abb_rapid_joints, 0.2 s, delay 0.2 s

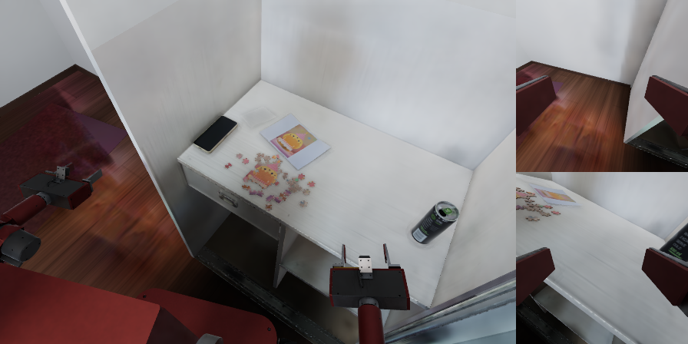R joints 71 -67 -82 -118 15 30 -9, 389 -432 65, 94 -1 -34, 11 -94 32, 92. L joints -63 -91 106 -130 24 39 -17, 462 410 44, 92 -3 -40, -2 -100 1, 92. Camera 54 -236 802, 57 13 -81, 23 -97 0
T_ROB_R: MoveAbsJ [71.0,-66.6,-82.4,-118.1,15.3,29.9,-9.5], vmax, fine, tool0;
T_ROB_R: g_MoveTo 91.6;
T_ROB_L: MoveAbsJ [-63.1,-90.7,106.4,-130.4,24.2,39.3,-17.4], vmax, fine, tool0;
T_ROB_L: g_MoveTo 91.6;

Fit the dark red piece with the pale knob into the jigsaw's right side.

T_ROB_R: MoveAbsJ [74.2,-68.3,-82.4,-117.9,14.5,34.5,-10.2], vmax, fine, tool0;
T_ROB_L: MoveAbsJ [-63.2,-90.4,106.3,-130.5,23.8,39.4,-17.5], vmax, fine, tool0;
